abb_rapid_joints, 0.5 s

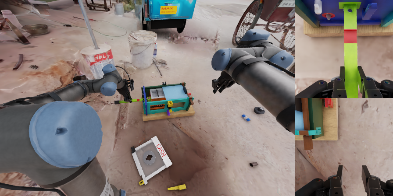R joints -85 -99 -84 -85 91 -6, 571 -390 293, 1 0 -100, 18 -98 0, 32. L joints -82 -110 -98 -62 74 88, 615 186 126, 4 -27 -96, -99 -17 0, 20. Camera 94 4 750, 66 6 -75, 6 -100 -3
T_ROB_R: MoveAbsJ [-85.1,-99.4,-84.4,-85.3,90.6,-6.3], vmax, fine, tool0;
T_ROB_R: g_MoveTo 31.6;
T_ROB_L: MoveAbsJ [-81.7,-110.1,-97.9,-61.8,74.0,87.6], vmax, fine, tool0;
T_ROB_L: g_MoveTo 20.5;

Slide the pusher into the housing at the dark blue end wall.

T_ROB_R: g_MoveTo 31.9;
T_ROB_L: MoveAbsJ [-83.5,-110.8,-97.0,-61.4,74.0,85.7], vmax, fine, tool0;
T_ROB_L: g_MoveTo 0.1;
